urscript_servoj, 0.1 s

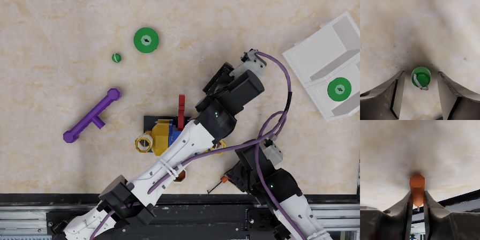R joints 31 86 41 -46 -9 78, 145 -150 14, -12 12 -98, -74 -68 1, 16. L joints -47 150 136 -48 -6 -9, 406 -120 19, 38 -29 -88, -60 -80 0, 47. Camera 401 23 783, -11 -3 -99, 0 -100 3
servoj([0.5330, 1.5067, 0.7158, -0.8111, -0.1499, 1.3535]) # right
rq_move(211) # right
servoj([-0.8285, 2.6157, 2.3781, -0.8322, -0.0966, -0.1625]) # left
rq_move(122) # left

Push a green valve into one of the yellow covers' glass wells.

rq_move(255) # right
servoj([-0.8275, 2.6113, 2.3695, -0.8278, -0.0962, -0.1617]) # left
rq_move(247) # left
